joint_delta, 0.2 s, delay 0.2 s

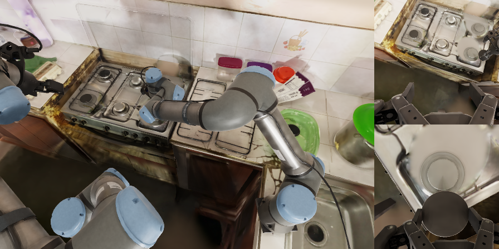R joints -39 -136 -76 -54 89 10, 578 122 12, 6 5 -100, 66 -75 0, 76. L joints -46 -53 -110 -85 71 40, 368 442 435, 48 1 -88, 0 -100 -1, 88. Camera -139 -22 956, 55 -1 -83, -5 -100 -2

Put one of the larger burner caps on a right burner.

R492387618496500492486
